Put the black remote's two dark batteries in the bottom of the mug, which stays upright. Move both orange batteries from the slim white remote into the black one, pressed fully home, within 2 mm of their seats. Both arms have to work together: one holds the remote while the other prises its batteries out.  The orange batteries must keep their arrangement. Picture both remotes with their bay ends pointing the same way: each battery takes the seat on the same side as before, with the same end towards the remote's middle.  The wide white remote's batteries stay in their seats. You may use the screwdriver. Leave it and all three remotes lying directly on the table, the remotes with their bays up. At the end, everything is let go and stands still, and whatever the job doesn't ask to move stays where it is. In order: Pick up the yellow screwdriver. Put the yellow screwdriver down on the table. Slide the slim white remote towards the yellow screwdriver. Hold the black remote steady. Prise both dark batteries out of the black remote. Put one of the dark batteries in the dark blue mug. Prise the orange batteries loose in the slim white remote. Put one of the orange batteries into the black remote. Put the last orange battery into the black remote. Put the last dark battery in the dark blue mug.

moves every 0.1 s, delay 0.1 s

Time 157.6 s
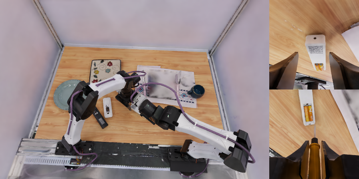C562 R525698321478585548564475573018 L498725342506599491569502572056

R530501485476487515490 L484481497500529498500
R515504482482486512490 L485483497500530498500
R502504481487486509490 L484485495499530498500
R491503481493486506490 L484486495499530498500
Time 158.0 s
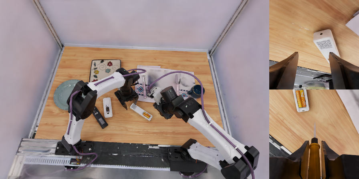C562 R537697322469589534567495574018 L494722341504599489586502551056

R490503484495489505490 L483487495499530498500
R492502488496491504490 L483488495499530498500
R493502490497492504490 L484489495500530499500
R494502491498494504490 L484489496500530499500
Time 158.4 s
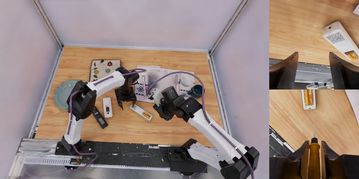C562 R536697320465589528562499579018 L490720339502599486597502524056

R496502493498496503490 L485489496500530498500
R498502495 L486488495500530498500
R498502498 L486488494500531498500
L486488493501531498500
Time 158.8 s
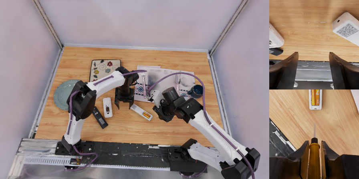C562 R534697318461588525558502581018 L485719337498599485600502497056

L486488493501531498500
L487488491501531498500
L486488488500531499500
L484490486499531499500
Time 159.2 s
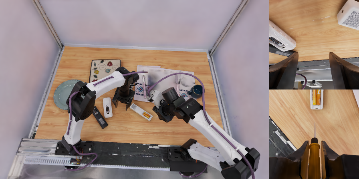C562 R534697317460588525558503582018 L482718337495599486595501469056

L483491486499531500500
L483492486499531500500
L484492487499531499500
L484492488500531499500
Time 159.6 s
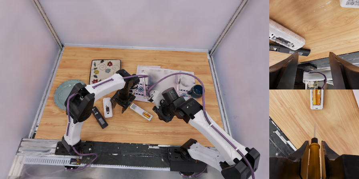C562 R534697317460588525558503582018 L478717333491599487583500444056

L485493488500531499500
L486493489500531499500
L488494491500531499500
L488496492500531498500
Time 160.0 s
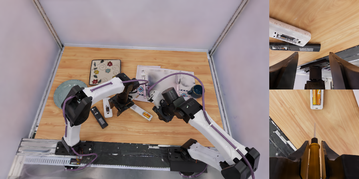C562 R534698317461589524558503582018 L473716330486598488563500423056

L488497492501531498500
L488497492501531498500
L490497492501531498500
L491498493501531497500
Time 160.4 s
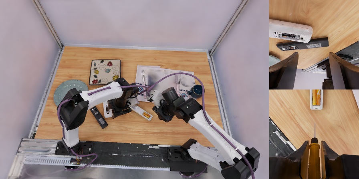C562 R534698318461589525558503582018 L469716327482598492539499408056

L490499493501531498500
L490499493501531498500
L491499494501531498500
L492500494501530498500
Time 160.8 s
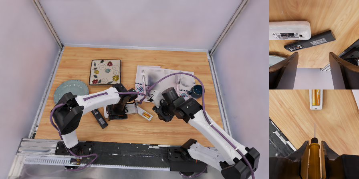C562 R534698318461589525558503581018 L465716324481598496510498401056

L492501493501530498500
L492502493501530498500
L492503493501531498500
L492504493501531498500
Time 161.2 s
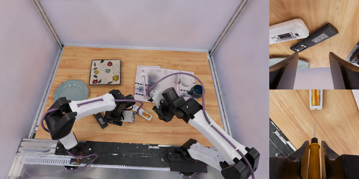C562 R534698318461589525558503581018 L461716321480598502482498402056

L493504493501531498500
L494505493501530498500
L495506494501530498500
L498505497501522498500
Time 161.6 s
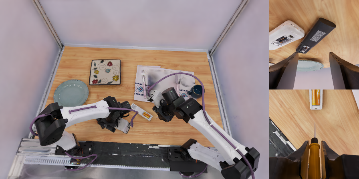C562 R534698318461589525558503581018 L458717318482598507455498411056

L498506497500521499500
L499506497500519499500
L498508495500519499500
L498508495501519499500
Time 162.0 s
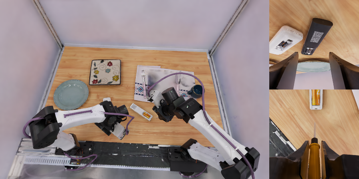C562 R534698318461589525558503581018 L456718317484598510438498422056

L500508496501520498500
L501509497501520498500
L501507498500515498500
L503505499500510499500
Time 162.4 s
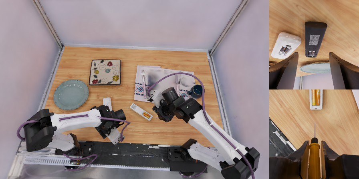C562 R534698318461589525558503581018 L455720316486598513425498434056

L503503500500505499500
L502503499500503499500
L501503499
L501503499
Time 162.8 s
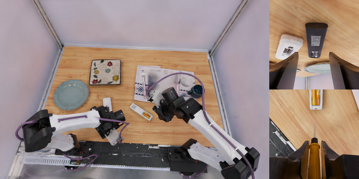C562 R534698318461589525558503581018 L456721316487598514422499438056

L500503498
L500502498
hold
hold
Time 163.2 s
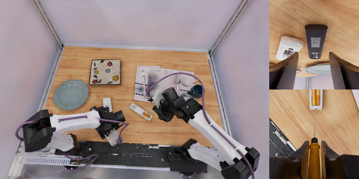C562 R534698318461589525558503581018 L456721316487598514421499439056

hold
hold
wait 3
L499507498
L498514496500501500500
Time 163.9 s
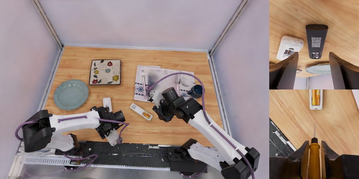C562 R534698318461589525558503581018 L456721316488598515421499439056

L498518496
L501518498
L504515501
L504511501
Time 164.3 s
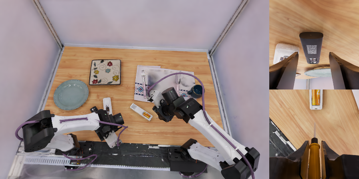C562 R534698318461589525558503581018 L455726314487598515420499440056

L503510501
L502510501
L501511500
L501513500
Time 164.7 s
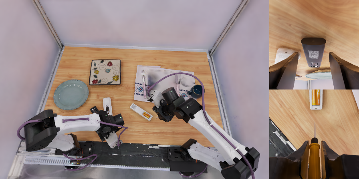C562 R534698318461589525558503581018 L455728314489598515420500440056

L501511500
L501508501
L501505501
L501503501
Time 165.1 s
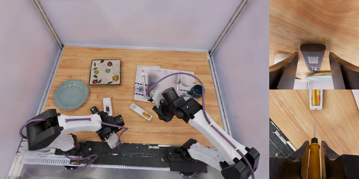C562 R534698318461589525558503581018 L455731314489598515420500440056

L500503500
L500503500
L499503500
L499502500
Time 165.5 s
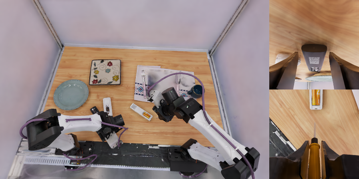C562 R534698318461589525558503581018 L456731314489598515420500440056

hold
L500500500500500500468
L500500500500500500468
L500500500500500500478
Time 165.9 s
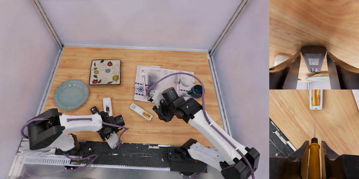C562 R534698318461589525558503581018 L455732314488598515420499440043

L500500500500500500486
L500500500500500500486
L500500500500500500486
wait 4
L504492500500497500490
L508485500500494500490
L510483500500486500490
L511483501500480499490
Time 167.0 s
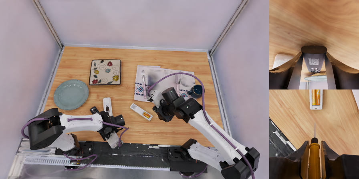C562 R534698318461589525558503581018 L456731314487598515421499438039

L508486500500475500490
L504489498499472501490
L504489498499471501490
L504488499499470500490
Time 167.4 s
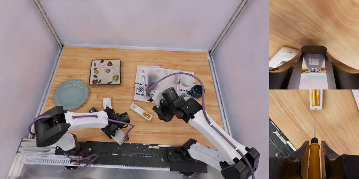C562 R534698318461589525558503581018 L460728315485598513436500424039

L504488500499469500490
L503488500499468500490
L504489500499469500490
L503490499499469500490
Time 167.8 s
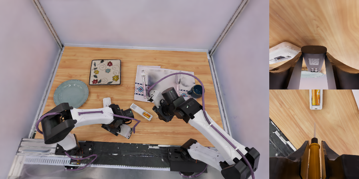C562 R534698318461589525558503581018 L462726315482598509459500409039

L504490499499469500490
L504490500499469500490
L505490500499468500490
L505490500499468500490
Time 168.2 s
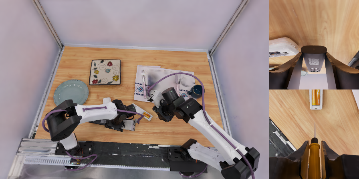C562 R534698318461589525558503581018 L463725316481598504485501401039

L506490500498468500490
L506490500498469500490
L506490500498469500490
L506490500498469500490
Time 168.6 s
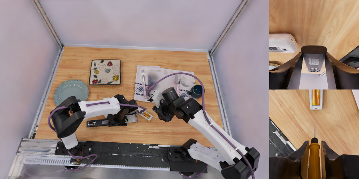C562 R534698318461589525558503581018 L466724316481598498513501401039

L507491500498469500490
L507491500498469500490
L508491501498469500490
L507491501498469500490
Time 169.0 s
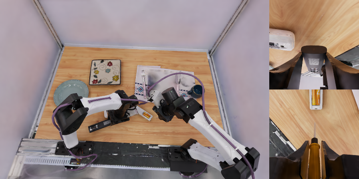C562 R534698318461589525558503581018 L468724317482598493540501408039

L508492501499469500490
L508492501499469500490
L509492501498469499490
L509492502498468499490
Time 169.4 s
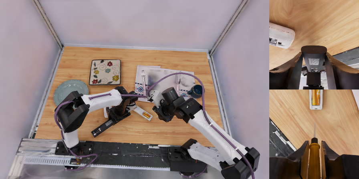C562 R534698318461589525558503581018 L470724318484598489563502423039

L510493503498468499490
L510493503498468499490
L511493503498469499490
L511493503498469499490
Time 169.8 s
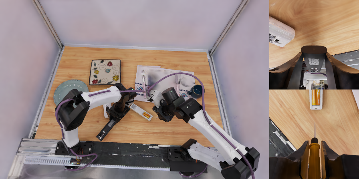C562 R534698318461589525558503581018 L471724319488598485583502444039

L512494504499469499490
L512494505499468498490
L513495506499468498490
L513496507499468498490
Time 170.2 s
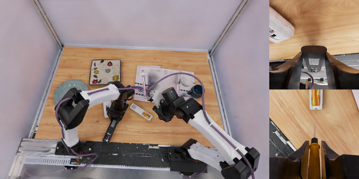C562 R534698318461589525558503581018 L473724319491598482595503468039

L513497507499468497490
L513497507500468497490
R497498497 L512498507500468497490
R493496494501500499490 L510499505499469498490
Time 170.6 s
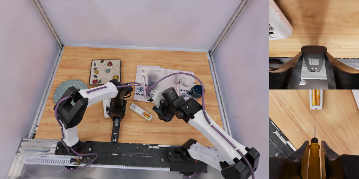C562 R534698318461589525558503582018 L476724321497598481600502496039

R486497490501500498490 L510498505499469497490
R483498488 L510497506500469497490
R478500487501503497490 L510497506500468497490
R475501488502504497490 L510495507501468496490
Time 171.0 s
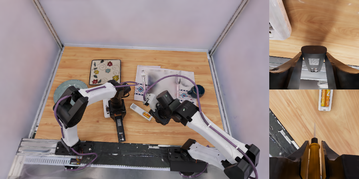C562 R529698313461589522554503584018 L478727322500598480597504523039

R471503490503505497490 L511495508502468496490
R469503493504506498490 L510495509502468496490
R468503498504506500490 L510496509502468496490
R469502502505506501490 L509496509501470495490
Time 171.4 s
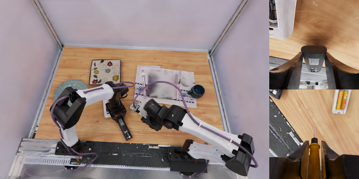C562 R521702306467592520551500586018 L479728322505598482587505549039

R474498507505506502490 L508495509501476495490
R476497509505506503490 L508494509502477495490
R478496510505505503490 L508494509502479495490
R479497510505504502490 L506494507502480496490
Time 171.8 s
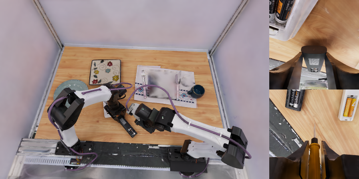C562 R515706305470593521553498585018 L480730323509598484574504567039

R483496509504503502490 L506493507501484496490
R485494510504503503490 L506495508501487496490
R488493510504503503490 L504497507501490496490
R488493510504502503490 L503499506501491496490
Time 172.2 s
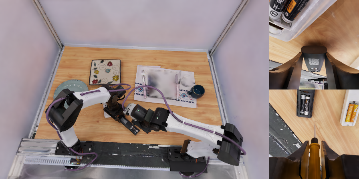C562 R512707306471593522554497584018 L481731324510599487564504577039

R488494510504502503490 L502501506501491496490
R488495509504502502490 L501502508502491497490
R489493509504502502490 L501501508502493497490
R490492508504502503490 L500501508502494498490
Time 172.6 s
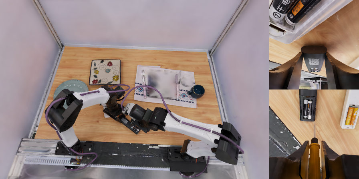C562 R511709307471593522554497584018 L481732324513598486560503580039

R492491508504502503490 L500501507502496498490
R493491507504502503490 L499501507502497499490
R494491507503502503490 L499501507502497499490
R494491507503502503490 L499501507502497499490
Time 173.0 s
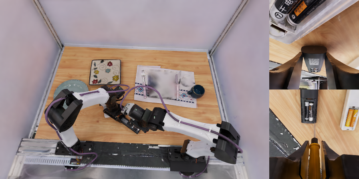C562 R510709307471593523554496584018 L481732324514598486558503581039

R495492506503502502490 L499501506502497499490
R496494505502501502490 L499501506503498500490
R499497503 L499501506
L499501505
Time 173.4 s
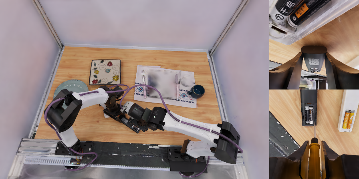C562 R508707309469592525555495583018 L482732324516598486557503582039

L498501504
L498501503
L498501502
L498501502
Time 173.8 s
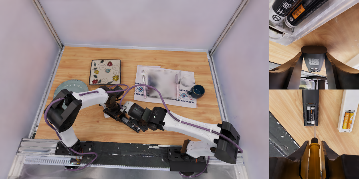C562 R508707309469592525555495583018 L482732325516598487556501583039

L498501502
L498501502
L498500501
L498500501
L498500501
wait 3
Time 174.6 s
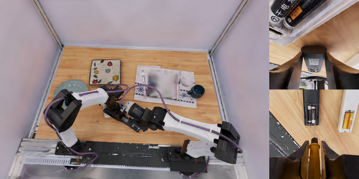C562 R508707309469592525555496583018 L482732325516598488556501583039

hold
R499503500
R498507501
R497510501
R498513501
R500516501
R501518500499500497490
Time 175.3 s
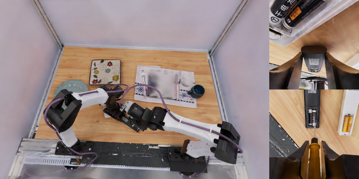C562 R507706309466590527555496583018 L482732326516598489556500583039

R501520500498500496490
R501520500498500496490
R502518500498500496490
R504515499498500497490
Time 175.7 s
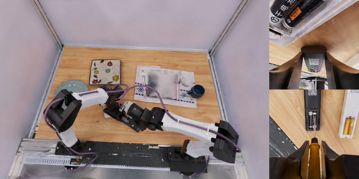C562 R506708310466590527555496583018 L482732326516598489556500583039

R504513499498500497490
R505512499498500496490
R505512499498500496490
R505512499498500496490
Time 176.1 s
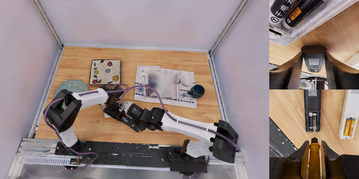C562 R505709310466590527555496583018 L482732326516598489556500583039

R505511499498500497490
R504507499
R501503499
hold
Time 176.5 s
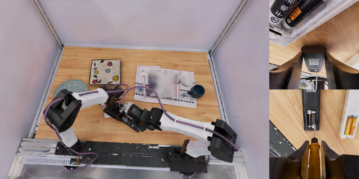C562 R507712310469592526555495583018 L482732326516598489556500583039

hold
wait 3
R501502500
R501505500
R501506501
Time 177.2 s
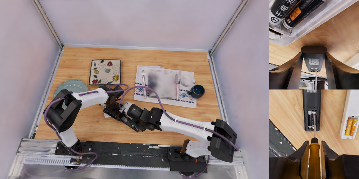C562 R507712310469592525555496583018 L482732326516598489556500583039

R501505502
R502504504
R504504505
R505505505
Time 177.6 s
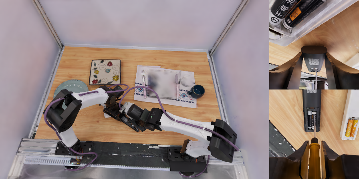C562 R506713310468591525555496584018 L482732326516598489556500583039

R505506504
R503505501
R502505500
R502505500
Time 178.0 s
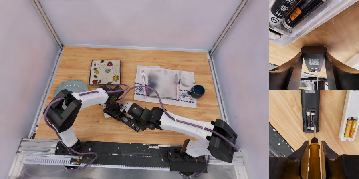C562 R507713311467591525555497584018 L481732326516598489556500583039

R503505500
R503505500
R503505500
R503505500
R503505500
R503505500
R503505500
R503505500
R503505500
R503505500
R503505500
R503505500
R502516500
R502524501
R502531501501500499490
R501533501
R501531501
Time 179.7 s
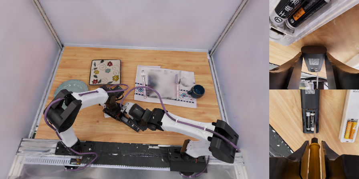C562 R507714311465590526554497584018 L481732326515598489555502584039

R501530501499501496490 L502501500
R502516503494501500490 L503501501
R504505504489501503490 L503501501
R505507504489501502490 L503501501
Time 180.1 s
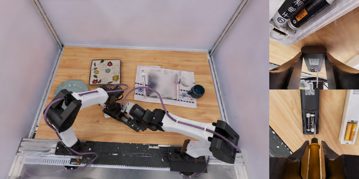C562 R507714312463589525554498584017 L481732326514598488554502584039

R504508501492501500490 L503500501
R503509499496501497490 L503500500
R503509499497500496490 L502501500
R503509499497500496490
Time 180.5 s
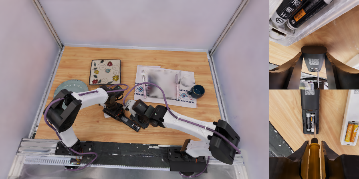C562 R507714312460589520554506584017 L481732326515598489555501583039

R503509499497500496490
R503510499498501497490
R504510499498501497490
R504510500498501497490
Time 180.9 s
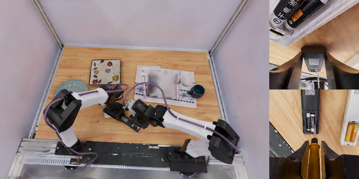C562 R507714312460590520554506584017 L481732326515598489556501583039

R504510499498501497490
R504510500498501497490
R504510499498501496490
R504510499498501497490
R505510503492500500490
R506510506486500504490
R507511508480500508490
R506511508478499510490
R505511507479499509490
